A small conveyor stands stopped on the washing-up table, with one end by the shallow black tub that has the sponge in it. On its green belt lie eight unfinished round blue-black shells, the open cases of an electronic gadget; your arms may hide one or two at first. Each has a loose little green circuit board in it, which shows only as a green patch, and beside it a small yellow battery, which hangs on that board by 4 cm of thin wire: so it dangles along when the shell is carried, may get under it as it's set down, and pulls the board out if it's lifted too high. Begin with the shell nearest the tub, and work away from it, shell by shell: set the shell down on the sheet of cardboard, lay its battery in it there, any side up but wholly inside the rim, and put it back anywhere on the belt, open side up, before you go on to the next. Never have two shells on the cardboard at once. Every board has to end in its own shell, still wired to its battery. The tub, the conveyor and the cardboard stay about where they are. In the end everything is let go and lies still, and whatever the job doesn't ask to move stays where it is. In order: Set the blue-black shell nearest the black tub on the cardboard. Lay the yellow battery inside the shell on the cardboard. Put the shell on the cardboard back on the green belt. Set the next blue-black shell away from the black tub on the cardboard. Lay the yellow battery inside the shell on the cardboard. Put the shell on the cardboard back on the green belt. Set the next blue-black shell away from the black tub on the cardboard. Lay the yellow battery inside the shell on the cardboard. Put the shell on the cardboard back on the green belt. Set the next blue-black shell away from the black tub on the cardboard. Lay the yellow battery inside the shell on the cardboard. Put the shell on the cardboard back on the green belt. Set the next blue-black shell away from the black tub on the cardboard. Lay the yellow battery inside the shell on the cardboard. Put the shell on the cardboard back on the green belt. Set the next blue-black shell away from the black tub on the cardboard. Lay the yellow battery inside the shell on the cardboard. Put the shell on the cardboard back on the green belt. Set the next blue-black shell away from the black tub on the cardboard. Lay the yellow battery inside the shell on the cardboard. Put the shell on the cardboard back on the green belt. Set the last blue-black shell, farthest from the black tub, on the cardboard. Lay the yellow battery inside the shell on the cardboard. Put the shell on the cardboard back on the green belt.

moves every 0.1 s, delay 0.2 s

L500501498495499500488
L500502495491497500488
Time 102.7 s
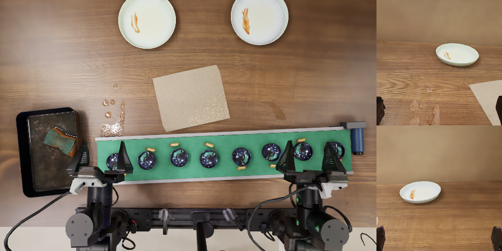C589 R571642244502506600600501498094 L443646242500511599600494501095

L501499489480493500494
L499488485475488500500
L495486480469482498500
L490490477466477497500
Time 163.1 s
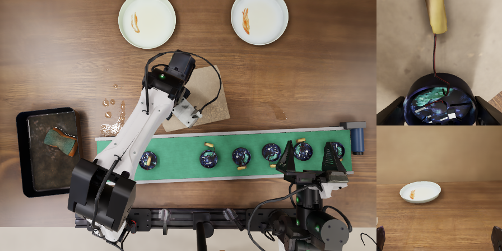C589 R571642244502506600600501498094 L483685270499600499438499422056

L497502501499498499523
L498501501499498499514
hold
hold
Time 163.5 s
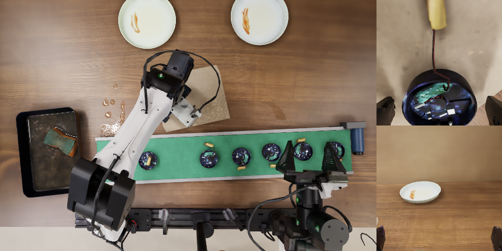C589 R571642244502506600600501498094 L482685271499600499439498421077

hold
L504477506504500498500
L506455512508500496500
L514442508508502496500
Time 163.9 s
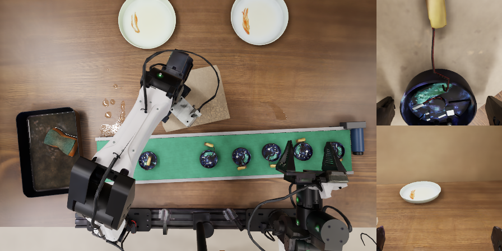C589 R571642244502506600600501498094 L482686270499600498440498420077

L522432504509504496500
L528447489507504497465
L533467476505504498465
L524495480501502499483
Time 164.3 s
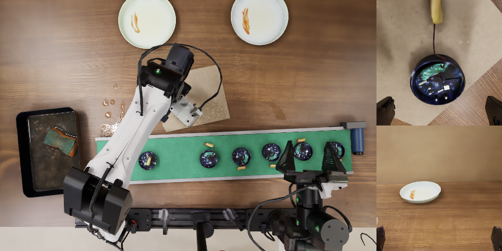C589 R571642244502506600600501498094 L483675270499600498440498420068

L509515489499499501500
L501513496
L499508498
L499504497
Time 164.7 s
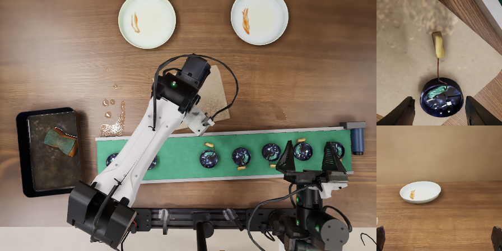C589 R571642244502506600600501498094 L490674265500600499438499422043

L499502498
L499502499
L499501499
hold
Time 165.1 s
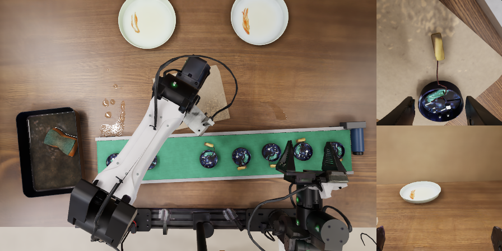C589 R571642244502506600600501498094 L490675265500600498438499421043

hold
hold
hold
hold
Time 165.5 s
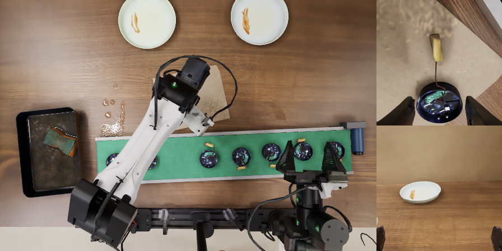C589 R571642244502506600600501498094 L490675265500600498438498421043

L509502495500498500490
L518504489500495500490
L525510484500490500495
L530515480500487500500
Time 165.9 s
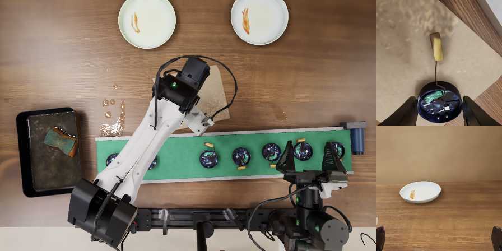C589 R571642244502506600600501498094 L490676264499600499439499420036

L521521484499488500500
L511525490499490500500
L499522497498492501500
L493516501498493501500
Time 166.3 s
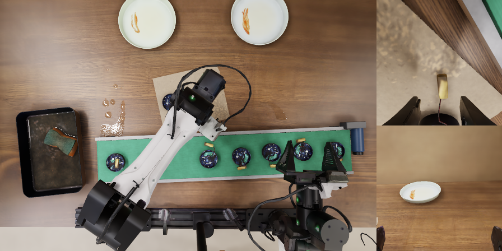C589 R571642244502506600600501498094 L498681260500600500447500415034

L495508502499496500500
L497504502
L497502502
L497502501
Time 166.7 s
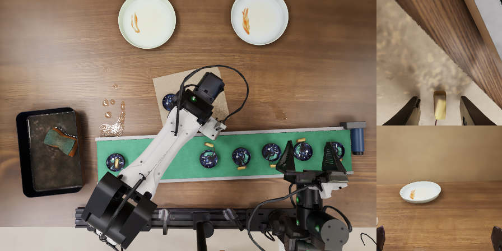C589 R571642244502506600600501498094 L498686259499600499451499413034

L498502501
L498502501
L498501501
hold
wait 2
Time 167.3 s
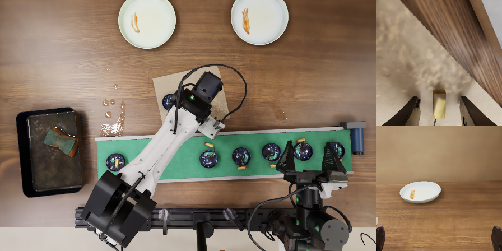C589 R571642244502506600600501498094 L497686260499600499452498412034

hold
L501500500500500500472
L501500500500500500472
L501500500500500500489
hold
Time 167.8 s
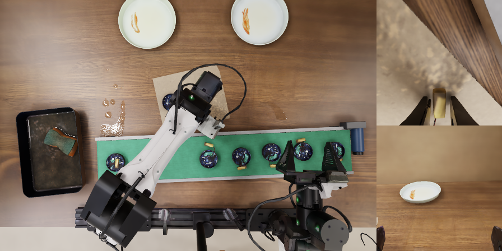C589 R571642244502506600600501498094 L497686260499600499453498412009

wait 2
L504480505503500497500
L508460511506500495500
L507455513507491495500
L506453515508482494500
